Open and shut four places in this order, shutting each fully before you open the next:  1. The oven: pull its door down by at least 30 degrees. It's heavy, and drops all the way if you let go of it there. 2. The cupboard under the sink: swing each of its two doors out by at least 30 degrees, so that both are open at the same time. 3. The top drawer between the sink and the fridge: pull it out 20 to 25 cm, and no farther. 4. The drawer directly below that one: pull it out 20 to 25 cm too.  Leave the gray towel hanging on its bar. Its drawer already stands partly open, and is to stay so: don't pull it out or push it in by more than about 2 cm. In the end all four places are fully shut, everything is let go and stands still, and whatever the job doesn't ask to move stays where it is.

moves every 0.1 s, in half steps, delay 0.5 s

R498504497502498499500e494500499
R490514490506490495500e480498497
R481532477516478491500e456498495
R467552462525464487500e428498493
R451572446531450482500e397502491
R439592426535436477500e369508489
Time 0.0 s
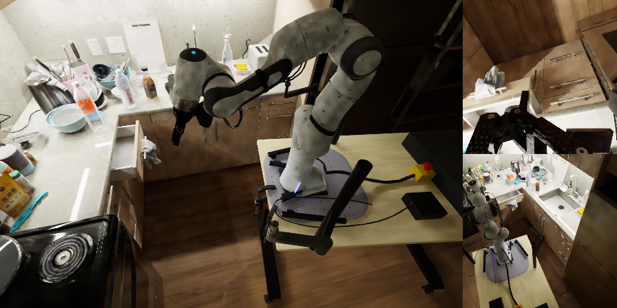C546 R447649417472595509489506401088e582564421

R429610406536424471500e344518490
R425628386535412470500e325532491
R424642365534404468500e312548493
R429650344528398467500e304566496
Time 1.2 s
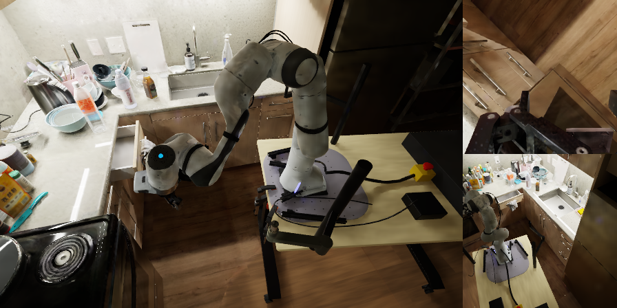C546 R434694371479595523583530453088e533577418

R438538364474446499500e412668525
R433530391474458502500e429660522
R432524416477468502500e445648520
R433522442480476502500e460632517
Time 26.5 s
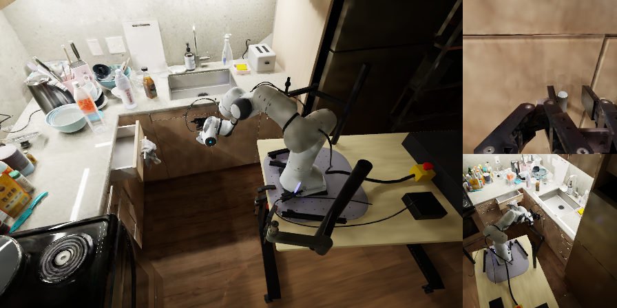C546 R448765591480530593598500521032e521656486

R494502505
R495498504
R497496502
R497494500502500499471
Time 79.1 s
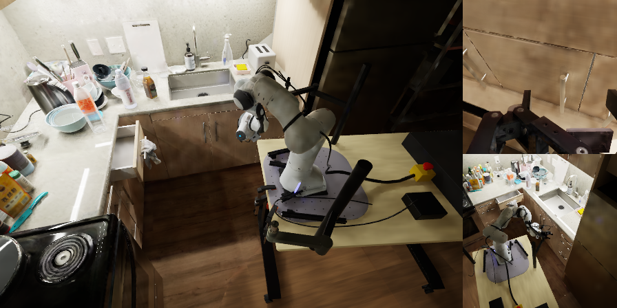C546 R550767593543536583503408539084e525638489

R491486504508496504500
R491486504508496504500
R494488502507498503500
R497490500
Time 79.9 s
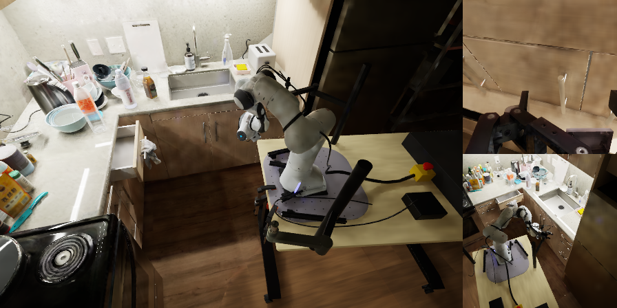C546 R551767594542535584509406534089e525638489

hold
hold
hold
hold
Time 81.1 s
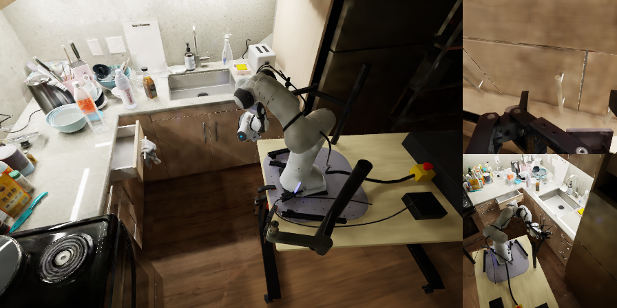C546 R551765594541534585509406533089e525637489

hold
hold
hold
hold
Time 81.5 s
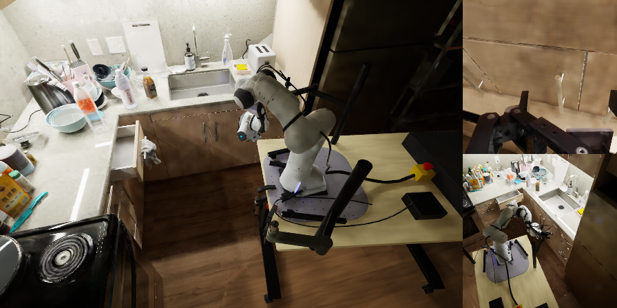C546 R551765594541534585509406533089e525637489

done
